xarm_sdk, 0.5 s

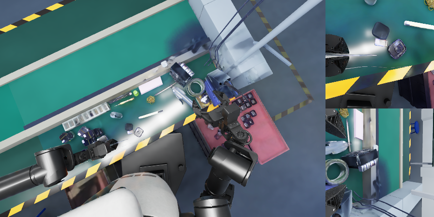R 386 -324 223, 79 25 -55, 31 -95 1, 92. L 191 152 29, 9 -41 -91, -98 -22 0, 3. Camera 281 -134 902, 9 0 -100, -11 -99 -1
right.set_servo_cartesian([386.4, -323.6, 222.8, 178.5, -56.3, 19.1])
right.set_gripper_position(850)
left.set_servo_cartesian([190.8, 152.4, 29.4, 179.8, -24.8, -77.2])
left.set_gripper_position(30)

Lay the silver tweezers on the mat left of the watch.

left.set_servo_cartesian([189.4, 154.1, 20.2, 179.6, -24.8, -77.0])
left.set_gripper_position(0)
